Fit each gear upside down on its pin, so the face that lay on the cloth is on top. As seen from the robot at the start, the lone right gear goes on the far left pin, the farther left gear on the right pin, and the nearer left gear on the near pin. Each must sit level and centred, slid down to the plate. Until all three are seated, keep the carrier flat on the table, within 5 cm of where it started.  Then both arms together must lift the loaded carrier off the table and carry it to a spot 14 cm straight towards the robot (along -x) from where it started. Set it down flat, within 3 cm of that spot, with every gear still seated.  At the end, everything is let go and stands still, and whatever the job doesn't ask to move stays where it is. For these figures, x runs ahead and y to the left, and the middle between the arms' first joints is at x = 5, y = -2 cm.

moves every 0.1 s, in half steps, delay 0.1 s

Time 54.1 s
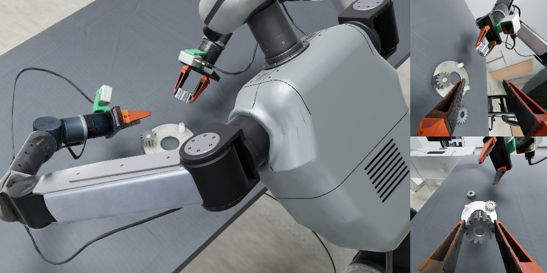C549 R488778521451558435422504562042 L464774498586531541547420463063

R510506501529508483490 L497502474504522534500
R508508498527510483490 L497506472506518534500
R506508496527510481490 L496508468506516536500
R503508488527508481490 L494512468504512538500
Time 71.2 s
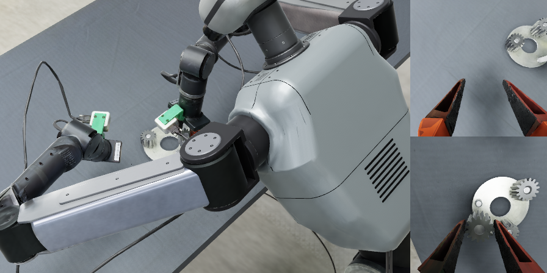C549 R489793499485598487437501578042 L440790483504586552600501491063

R495502490
R496500492
R496500492
R496500492
R494500492
R496500494
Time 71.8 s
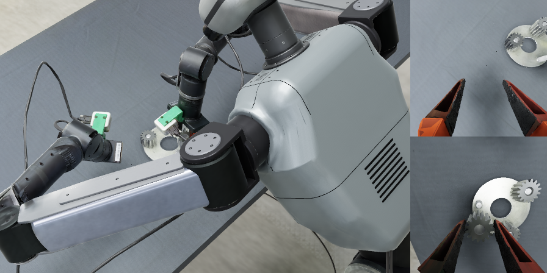C549 R488793498485598487437501578042 L440790483504586551600501490063

R498500496
R498500498
hold
R492502494
R485504487502502500490
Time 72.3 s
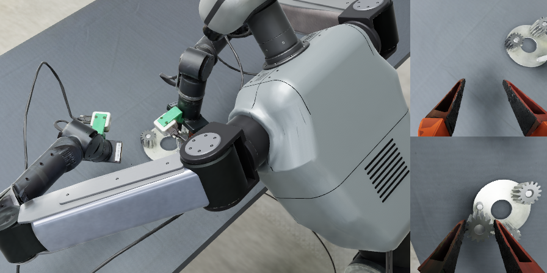C549 R487793498484598486437501578042 L440790483504586552600501490063

R481506483
R483504481500498500490
R489504487
R492504492
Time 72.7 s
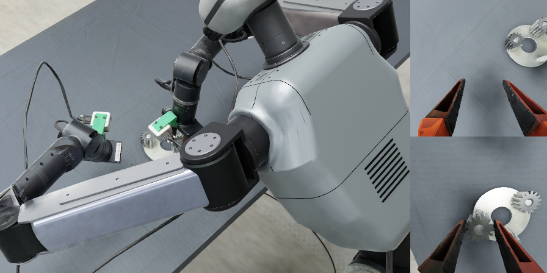C549 R484794495484598487437500578042 L440790483504586552600501490063

R496506496
R498506498
R500508500
R500510500
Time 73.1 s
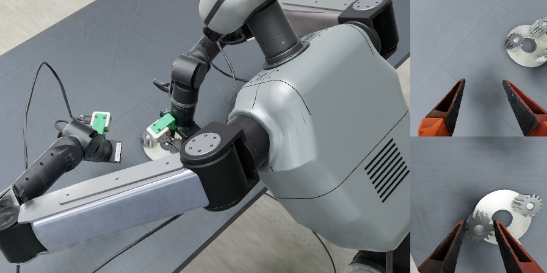C549 R484795494484598487437500578042 L440790483504586552600501490063

R498514500
R496516500
R496518500
R498516500
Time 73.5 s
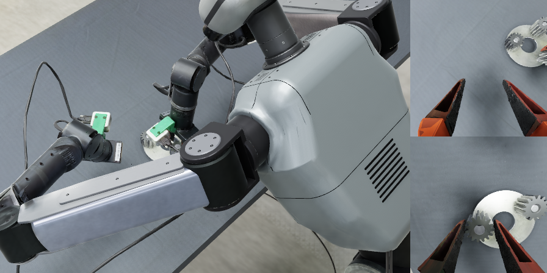C549 R483798494484598487437500578042 L440790483504586552600501490063

R500514500
R500508502
R500508502
R500510502
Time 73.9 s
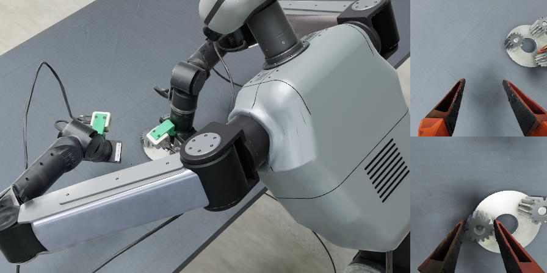C549 R483800494484598487437500578042 L440790483504586552600501490063

R500514502
R500508502
hold
hold
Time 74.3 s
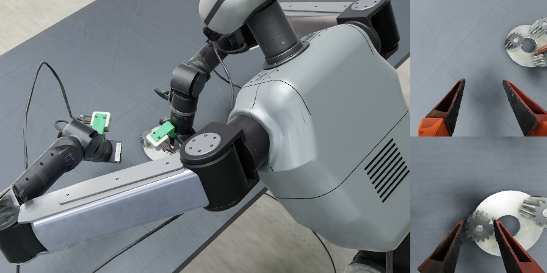C549 R483802494484598487437500578042 L440790483504586552600501490063

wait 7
R498500502500500500518
R498500502500500502518
R500502502500500500514
R506500498
R504500498
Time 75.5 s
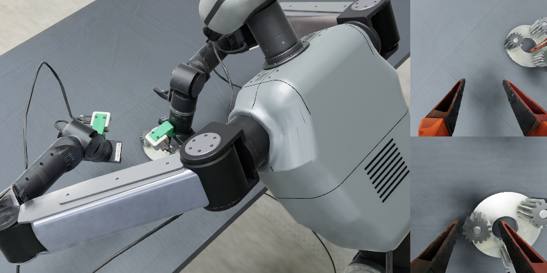C549 R482802494483598487437499578058 L440790483504586552600501490063

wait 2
R502476500
R502452500500496500500
R502452506498486504500
R506468508496480504500
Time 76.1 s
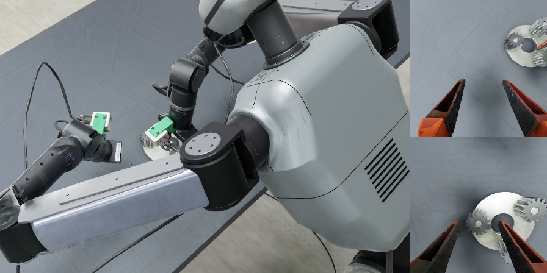C549 R482795494483597485433500574058 L440790483504586552600501490063

R513486517494474504500
R513494521494468504500
R513498525494472504500 L523502517
R511500523494476504500 L548504535
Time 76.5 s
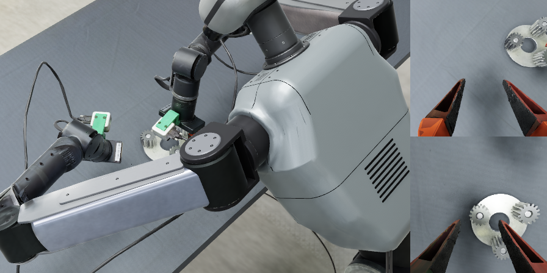C549 R485793496485596477418501557058 L440790483503586551600501492063

R509500518496480502500 L560504539
R507498518496480502500 L564504543502506498500
R507498516494476502500 L562506545
R507500520496482502500 L556504541
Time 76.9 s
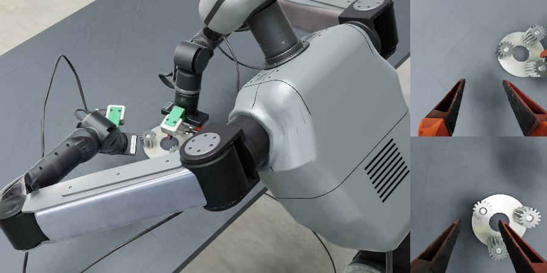C549 R487793498489595470408502540058 L450791491503586551600501492063

R507500520496482502500 L554504545
R507500518496478502500 L544506546
R505500518496482502500 L540504546
R501500512498492502500 L523502527
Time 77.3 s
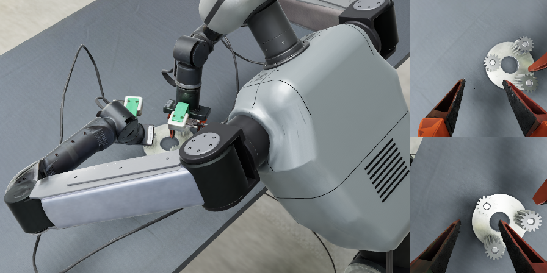C549 R489793500492593465403501525058 L459792499504585552600501490063

R501500512498494502500 L513502525
R503500512498488502500 L507504526
R503500514498490500500 L509502526
R501500512498492500500 L511500525
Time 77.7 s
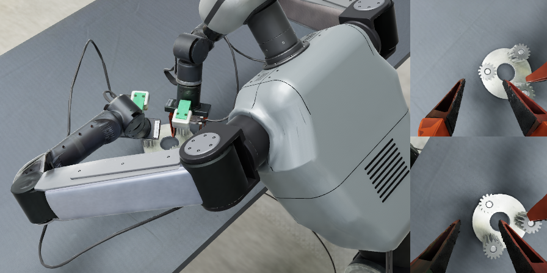C549 R490793501494593463402501517058 L462792503505585552599500490063

R501500510498494502500 L505500520
R500500508498496500500 L503500514
R502500508500496500500 L501500512
R500500508500496502500 L499500514
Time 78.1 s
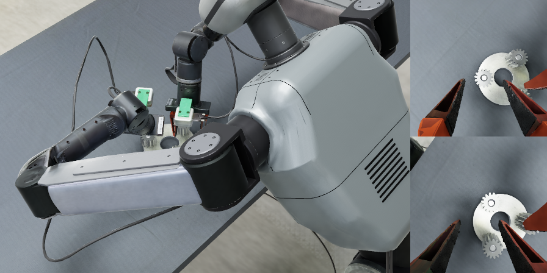C549 R490793502495592461401500513058 L463793506505585552599500489063

R502500506498494502500 L499500516
R502500508 L501500514
R500502508 L500500508
R500500506 L498498504
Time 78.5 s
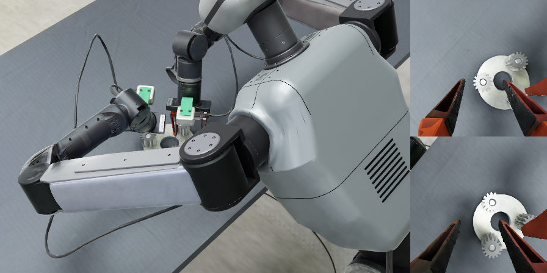C549 R490793503496592461400500510058 L464793508506585552599500489063

R498500504 L496498502
R498500504 L496498502
R500500504 L496498502
L496498502
L496500502
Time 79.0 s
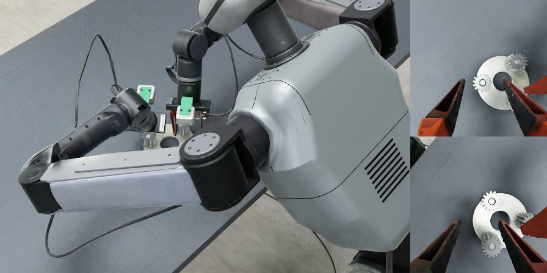C549 R490793503496592461401500510058 L464793508505585552599500490063

L496500502
hold
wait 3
R496514504 L504516498
R492528506 L508534496498496500500
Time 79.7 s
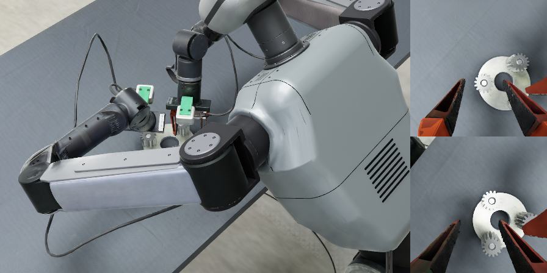C549 R490793504495592461400499510058 L463793509504585552600501490063

R492538504 L510544497
R496538498 L512544495498500498500
R498530496 L510536497
R498524494 L506528496
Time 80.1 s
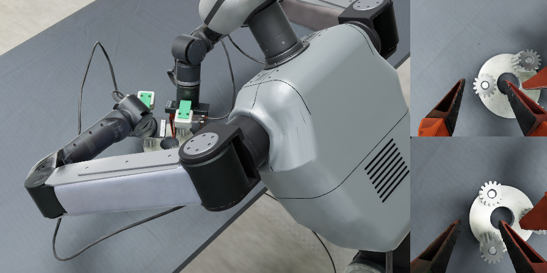C549 R489800506496592461401500511058 L463800508503586551600501492063

R498522494 L506522498
R498518494 L506518498
R498516494 L506516498
R496514494 L506514498
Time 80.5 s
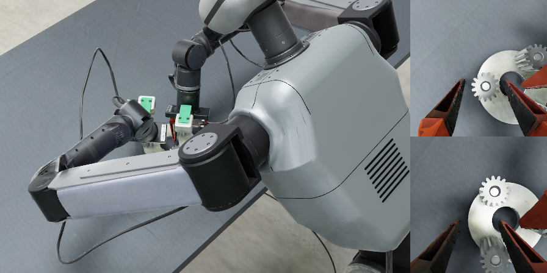C549 R489803506495592461401500511058 L464804508503586551600501492063

R496512494 L504512500
R496510494 L504512500
R498512494 L504512500
R498508492 L506510498
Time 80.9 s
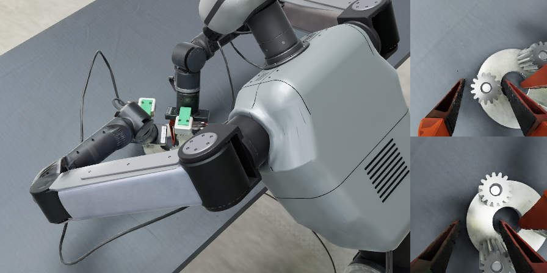C549 R489805506495592461401500511058 L464805508503586551600501492063

R498504492 L506506498
R498502494500496500460 L504504498502502498460
R498502494500496500460 L504502498502502498460
R498502494500498500460 L498502498500500500460
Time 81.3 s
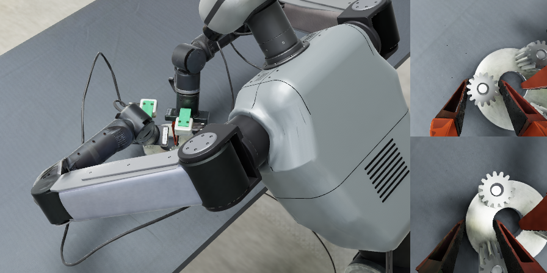C549 R489805506495592461401499511044 L465806508505586552600500491049

R498502494500500500460 L498502500500500500460
R500502494500500500460 L498502500500500500460
R500502494
R500502494
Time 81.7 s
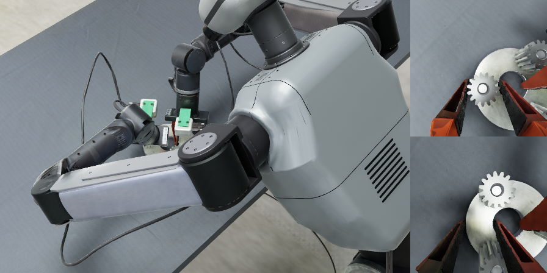C549 R489805506496592462401500510044 L465806508505586552600500491049

R500500494
R500502496
R500500496
R500500496
R500500496
R500500496
R500500496
hold
R500500496
hold
R500500496
R500500496
R502484496 L500484498
R502468494 L502468498
R511458489 L513458487
R519452483 L519450483
R531458474 L529456473
R542468464 L542466464
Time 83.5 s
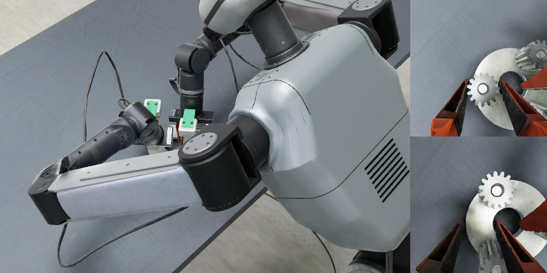C549 R493800500496592462401500510044 L470801503505587550600499491049

R531478474 L531478474
R536486472 L536484470
R542488464 L540484464
R542488464 L544488464
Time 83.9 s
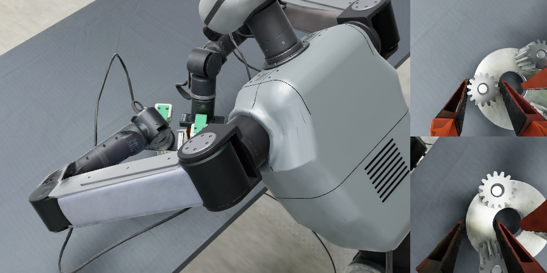C549 R501799493496593462401500511044 L477799496505586550600500491049

R542492466 L544492462
R540494466 L540490466
R538494468 L540492468
R529500477 L531500476
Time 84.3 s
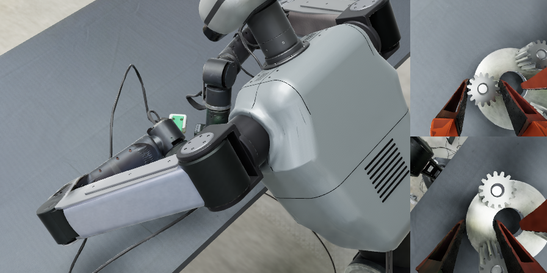C549 R510800485497592461401501511044 L486801488506587549600499491049

R521504483 L523502483
R521506483 L523504483
R514500491 L515498489
R506502496 L506498496
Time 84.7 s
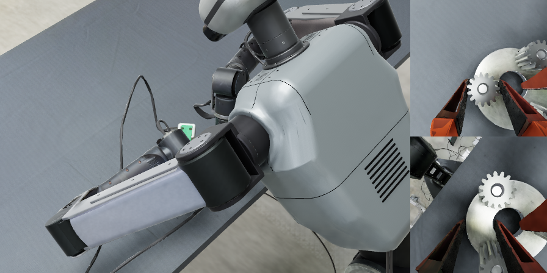C549 R514803481497592461401501511044 L490803484506587549600499491049

R500504502 L502500500
R502506502 L502504500
R500504504 L500502502
R498500504 L498498504
